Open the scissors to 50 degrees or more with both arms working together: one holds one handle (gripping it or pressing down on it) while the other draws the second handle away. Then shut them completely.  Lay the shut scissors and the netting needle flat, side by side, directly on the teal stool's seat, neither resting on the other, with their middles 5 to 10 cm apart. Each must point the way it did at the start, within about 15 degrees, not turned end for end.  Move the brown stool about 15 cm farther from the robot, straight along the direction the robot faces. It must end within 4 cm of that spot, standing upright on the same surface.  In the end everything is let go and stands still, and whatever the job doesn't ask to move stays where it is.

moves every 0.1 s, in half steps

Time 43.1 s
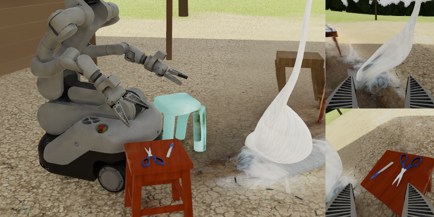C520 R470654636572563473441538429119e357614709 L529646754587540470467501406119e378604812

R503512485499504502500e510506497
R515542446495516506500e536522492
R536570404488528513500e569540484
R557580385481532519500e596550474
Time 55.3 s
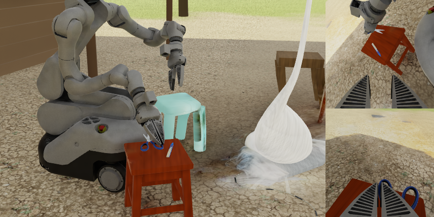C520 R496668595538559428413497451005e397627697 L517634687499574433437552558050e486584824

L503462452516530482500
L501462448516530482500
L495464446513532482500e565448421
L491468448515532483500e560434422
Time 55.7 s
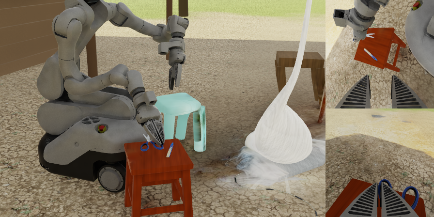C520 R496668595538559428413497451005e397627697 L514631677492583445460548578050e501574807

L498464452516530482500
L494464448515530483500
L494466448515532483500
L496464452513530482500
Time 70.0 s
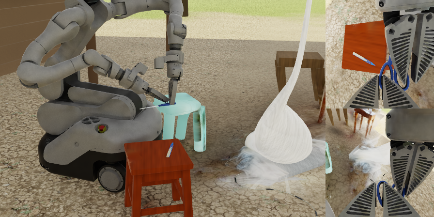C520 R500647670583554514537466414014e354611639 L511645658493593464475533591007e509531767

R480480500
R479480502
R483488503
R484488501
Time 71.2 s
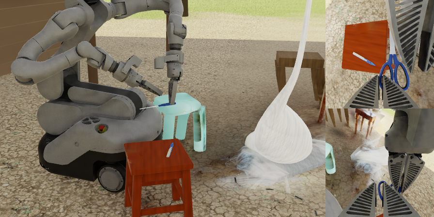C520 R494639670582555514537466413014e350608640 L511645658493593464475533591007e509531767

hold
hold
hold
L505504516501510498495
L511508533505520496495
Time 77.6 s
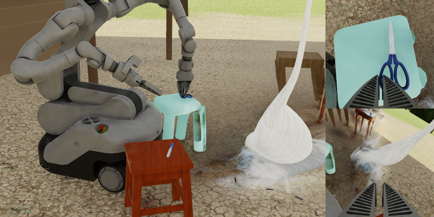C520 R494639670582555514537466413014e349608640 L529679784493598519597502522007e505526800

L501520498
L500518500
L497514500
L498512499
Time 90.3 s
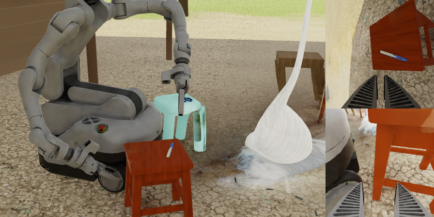C520 R442724624572561533542499409074e357621658 L521650637497571430495570571015e510540766

L519504444490448547500e502552487
L516516457493448550500e501552488
L510528470496450552500e500554490
L500538483501452553500e497552490
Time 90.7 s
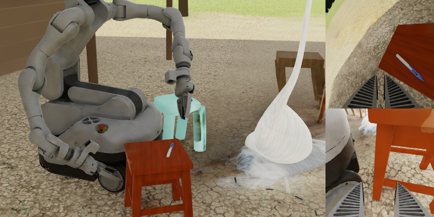C520 R442724624572561533542499409074e357621658 L525650627500566425445563555015e511550764

L490548493504456552500e496550492
L478552499506460552500e495548494
L468552503508464550500e494546495
L458550509510470547500e494542495
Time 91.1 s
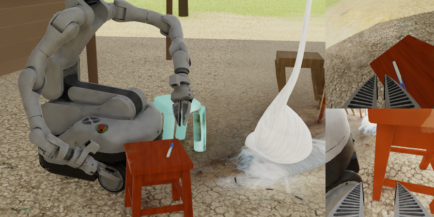C520 R442724624572561533542499409074e357621658 L520660626495568427410529533015e510560763

L456544510508476543500e494538498
L454538508507482538500e494532498
L458530509507486530500e494526498
L465520507506490522500e496518499
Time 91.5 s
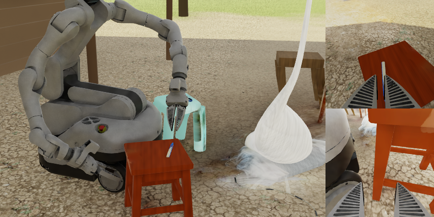C520 R442724624572561533542499409074e357621658 L511666628487569429402504521015e509565762

L478514503503494512500e498510499
L492508501e498504499
hold
hold
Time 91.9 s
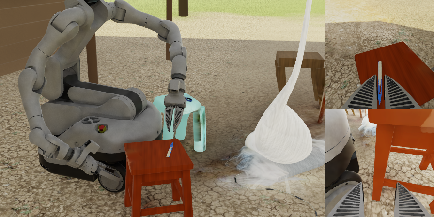C520 R442724624572561533542499409074e357621658 L509667628486569429402500519015e508567762

hold
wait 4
L499514494500500500517
L499528487500500500517
L495540479500502500509
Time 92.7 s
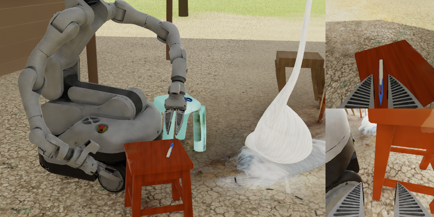C520 R442724624572561533542499409074e357621658 L510671627486570430402500519031e507568760

L492542477
L492532484
L492526487
L496524489
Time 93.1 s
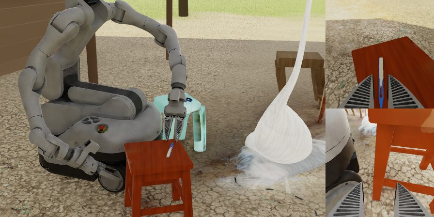C520 R442724624572561533542499409074e357621658 L509677624486570430402499519032e505572755

L494522491
L496518492
L496514492
L496512495
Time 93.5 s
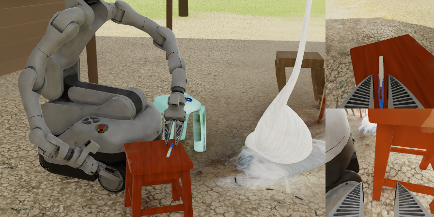C520 R442724624572561533542499409074e357621658 L509682622486570430402499519032e503574752

L496508495
L498508496
L498508496
L497508498
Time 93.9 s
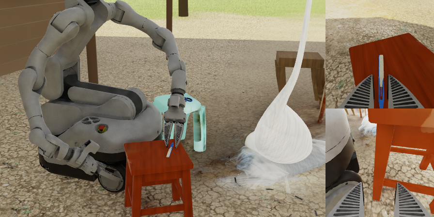C520 R442724624572561533542499409074e357621658 L509683622486570430402499519032e502575750

L497506498
L497504498
hold
hold
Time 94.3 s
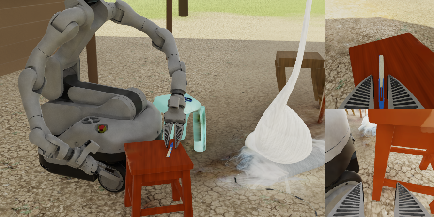C520 R442724624572561533542499409074e357621658 L509684621486570430402499519032e501576750

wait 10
L497500500500502500495
L497500500500502500495
L496502502500502500492
L497500500500500500492
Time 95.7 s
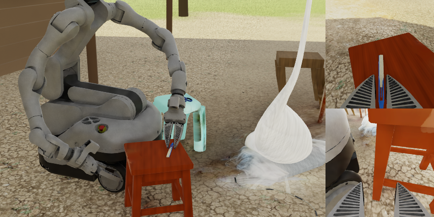C520 R442724624572561533542499409074e357621658 L509684621486570430402499520021e501576750

L497500500500500500492
L497500500500500500492
L502500501500500500493
L502500501500500500495
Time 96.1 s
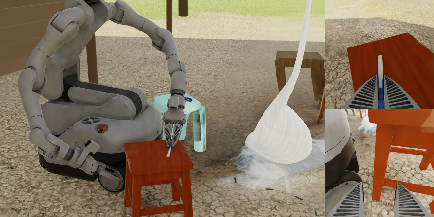C520 R442724624572561533542499409074e357621658 L508684621485569430402499520010e501576750

L503500500500500500495
L503500500500500500495
L502500501500500500495
L502500501500500500506
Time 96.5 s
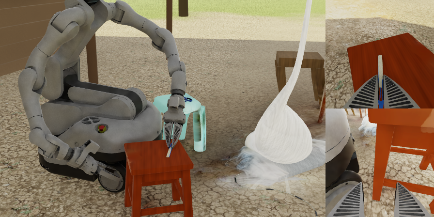C520 R442724624572561533542499409074e357621658 L508684621485569430402499520009e501576750

hold
hold
hold
hold
L502494501
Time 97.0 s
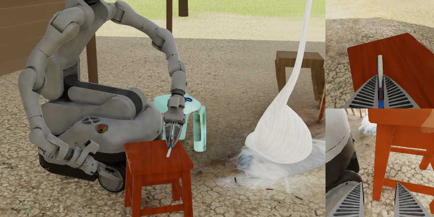C520 R442724624572561533542499409074e357621658 L508684622485569430402499520009e502575750

L502486501
L500454503
L500422503
L506416505
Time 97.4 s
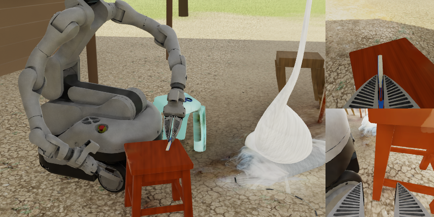C520 R442724624572561533542499409074e357621658 L508675623485570430402499520009e505571754

L508428506
L503458502
L501482498
L500494497
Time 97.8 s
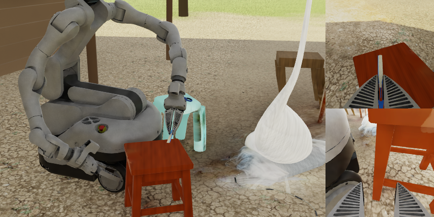C520 R442724624572561533542499409074e357621658 L509668624485570430402499520009e507567757

L500494497
L498494496
L500496497
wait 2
L501500526
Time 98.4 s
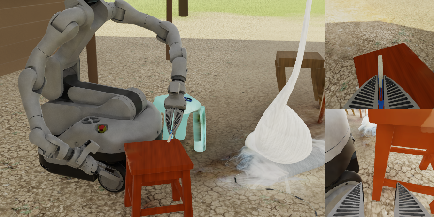C520 R442724624572561533542499409074e357621658 L509668623485570430402499520009e507567757

L505502551497500500500
L513506569
L514510575499500502500
L512510571
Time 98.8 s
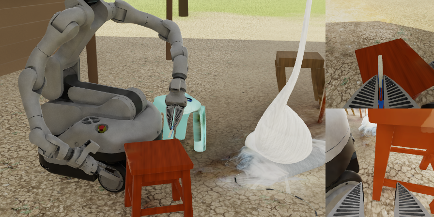C520 R442724624572561533542499409074e357621658 L510668635485569429402499520009e510567769

L511508573497502500500
L510506574
L511508575499502502500
L510508574498502503500
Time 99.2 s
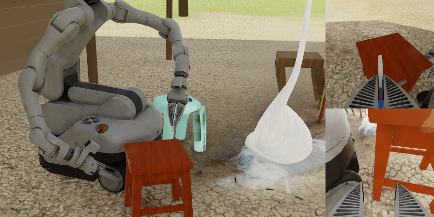C520 R442724624572561533542499409074e357621658 L512669651483567428402498521009e510566784

L511508575
L510508574
L508508573497500500500
L509508576496502502500
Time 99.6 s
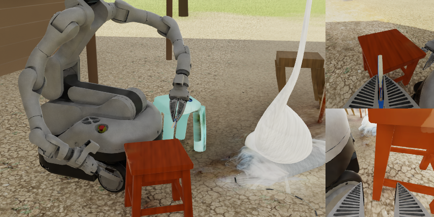C520 R442724624572561533542499409074e357621658 L514669663483566427402498522009e509565794

L507510575
L508508573
L507506575499502502500
L507508575
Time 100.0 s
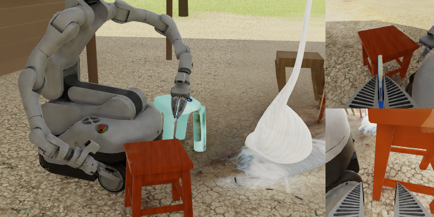C520 R442724624572561533542499409074e357621658 L516670680481565426403497523009e505563806

L507508575498500503500
L503508577
L506510576
L504508575499502502500
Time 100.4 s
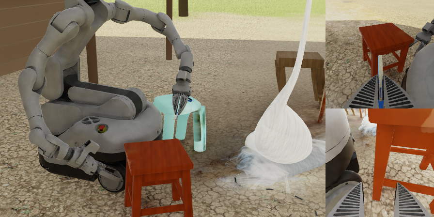C520 R442724624572561533542499409074e357621658 L518671693480564426403496523009e501562814

L503506577
L506510579
L505510578
L505508578
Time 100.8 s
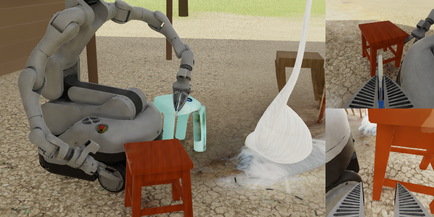C520 R442724624572561533542499409074e357621658 L519672709479563425403496524009e496560823

L503508577500500500500
L502508578
L500508582
L499508579
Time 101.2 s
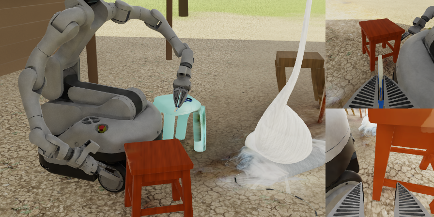C520 R442724624572561533542499409074e357621658 L520672722479563425403496524009e491559828

L499508579
L498508580
L496508579
L495506578
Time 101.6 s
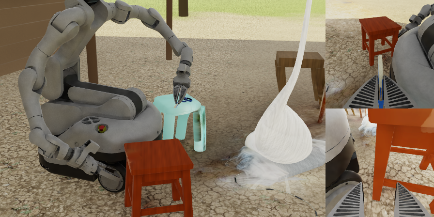C520 R442724624572561533542499409074e357621658 L520672738479563425403496524009e486558833

L494506580503502500500
L494506580
L492506571504500498500
L491506566
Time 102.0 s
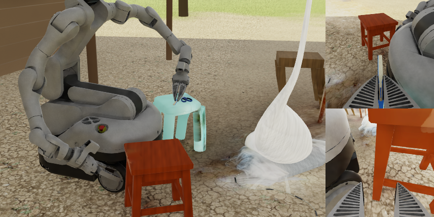C520 R442724624572561533542499409074e357621658 L518673752479564426403495524009e483556836

L494500555
L512486541
L523478539499500492500
L519482549500500493500
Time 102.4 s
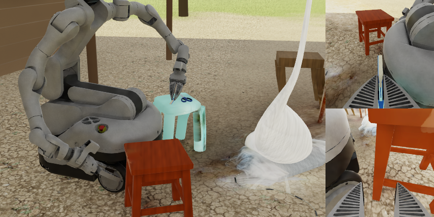C520 R442724624572561533542499409074e357621658 L515675763478565427403494524009e482554836

L519480556502500491500
L515482563500500493500
L526476549499500492500
L506490556501500496500
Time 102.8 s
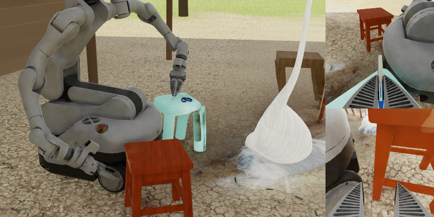C520 R442724624572561533542499409074e357621658 L516673774480566428403497523009e482551836

L499494566501500496500
L502492568502500494500
L496496569
L503492560502500497500
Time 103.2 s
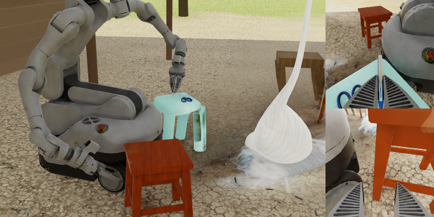C520 R442724624572561533542499409074e357621658 L516671789483568428403499523009e482552836

L490502557
L491500546
L489504532
L489504524503502500500
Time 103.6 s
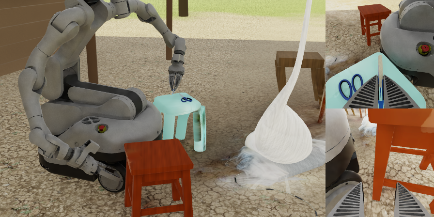C520 R442724624572561533542499409074e357621658 L516671796483568429403499522009e482553836

L492502524
L492502524
L492502521
L490504517
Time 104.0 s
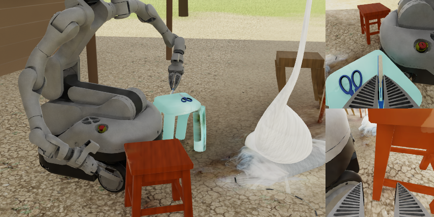C520 R442724624572561533542499409074e357621658 L515671800483569429403500522009e482554836

L494502515
L492502514
L492502514
L494502515
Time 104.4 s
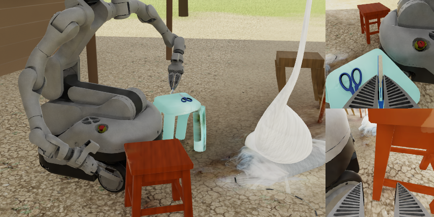C520 R442724624572561533542499409074e357621658 L515671802484569429403500522009e483555835

L494502511
L491504506e495496504
L493502502e494494505
L485506507
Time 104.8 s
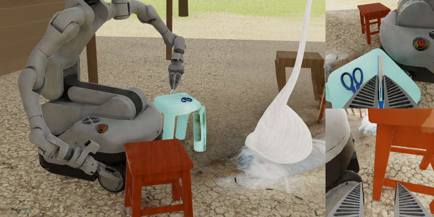C520 R442724624572561533542499409074e357621658 L516671802484569429403500523009e483556835

L488504506
L492504504
L495502504
L496502502
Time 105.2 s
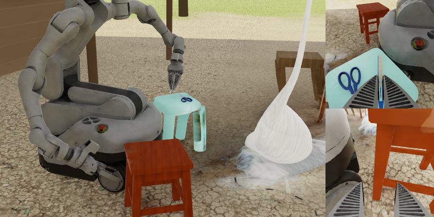C520 R442724624572561533542499409074e357621658 L514671803483569429403499523009e483556835

hold
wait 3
R509506504 L500512500501500498500e504504498
R517512507 L500524500e514514488
R517512507 L497522500
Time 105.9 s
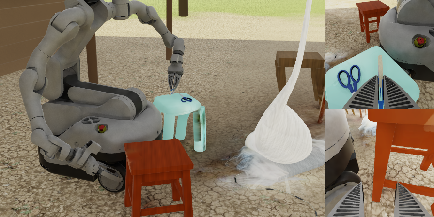C520 R444725625572561533542499409074e359622658 L514674803483569430403500523009e484558834

R518514506 L496524499
R520516510 L500526497
R523514509 L496528499
R520512507 L493526500
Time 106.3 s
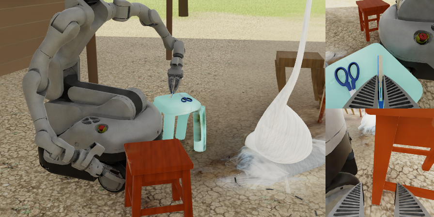C520 R448728627572561533542499409074e362623658 L514678803483569430403500523009e487563831

R515510506 L496520499
R515508506 L498514499
R515508506 L498510499
R515508506 L498508499
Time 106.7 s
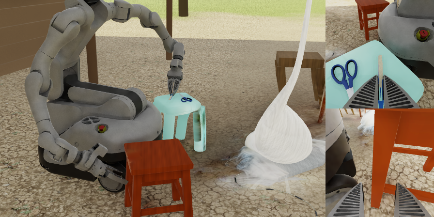C520 R451729628572561533542499409074e364624658 L514681803483570430403500523009e488567829

R512506507 L500506497
R511506506 L500506497
R508508506 L504504498
R509508504 L504504498
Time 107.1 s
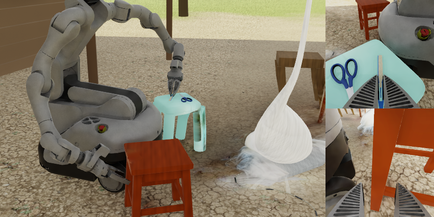C520 R453730629573560533542499409074e365625658 L514682803483569430403500523009e488568829

R508506503 L498504499
R508506503 L498504499
R506506505
R506506505
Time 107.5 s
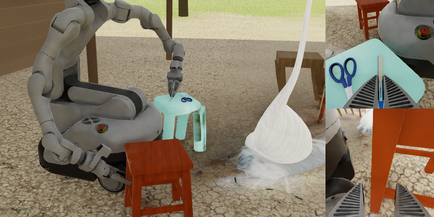C520 R454731629573560533542499409074e366625659 L514683803483570430403499523009e488570828

R506506505 L502500497
R506506505 L502500497
R506506505 L501502498
R506506505
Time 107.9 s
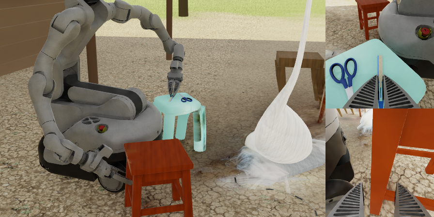C520 R456732630573560533542499409074e367625659 L514683803483569430403500523009e489570828

R506506505 L500504500
R506506505
R505506504
R502504501
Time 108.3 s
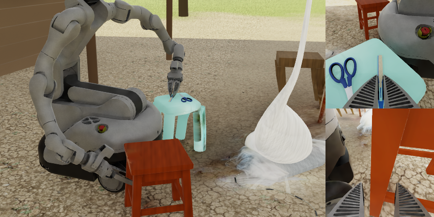C520 R457732631573560533542499409074e368626659 L514684803483569430403500523009e489571828

hold
hold
hold
R499502502502498501460 L500500500501500498520
R499502502502498501460 L500500500501500498520
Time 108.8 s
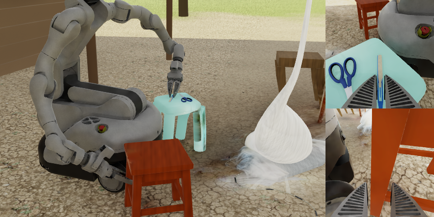C520 R457733631572561534542500409046e369626659 L514684803483570430403500523021e489570828

R500500500500500500460 L501498498500498500512
R501498498500500500463
R501498498500500500463
R501498498500500500463
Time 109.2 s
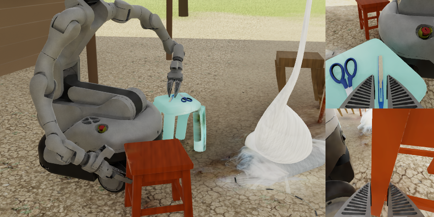C520 R457733631572561534543500410038e369626659 L514684803484570430403500523028e488570828

hold
hold
hold
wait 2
R501494498 L502494501
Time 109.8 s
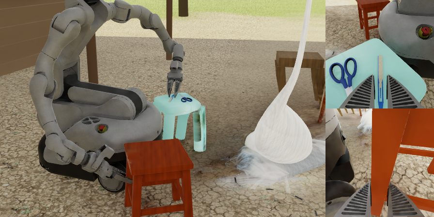C520 R457733631572561534543500409038e368626659 L514684803484570430403500523028e488569828

R501490498 L502488501
R500488500 L502478504
R500486497 L505472504
R501486496 L506472502
